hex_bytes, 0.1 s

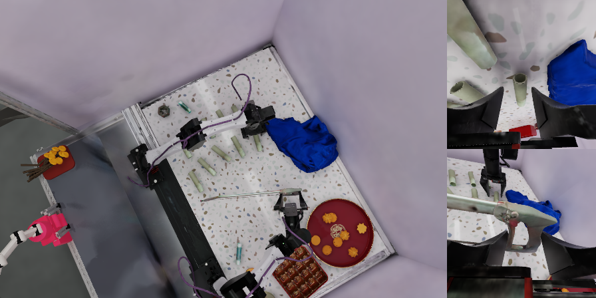R 276 1258 22, -4 12 99, 94 -32 7, 69. L 147 1409 295, 10 99 4, 96 -10 25, 58. Camera 1434, 0 99 16, 100 0 0

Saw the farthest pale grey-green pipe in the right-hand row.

800800800800800800A987FF8027FC800800800588
